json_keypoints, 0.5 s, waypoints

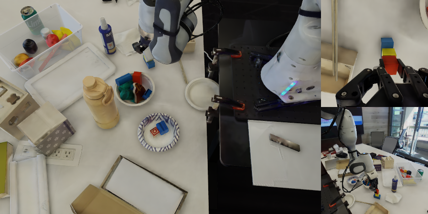R 459 -166 87, 10 -23 -97, 88 48 -3, 29. Camera 364 511 921, 3 -46 -89, -100 -8 0
{"arm": {"points": [448.0, -138.9, 203.1, 437.8, -177.9, 87.4, 481.1, -154.5, 86.2]}}

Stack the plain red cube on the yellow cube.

{"arm": {"points": [448.9, -139.0, 202.0, 453.5, -170.3, 85.8, 471.2, -160.9, 85.7]}}
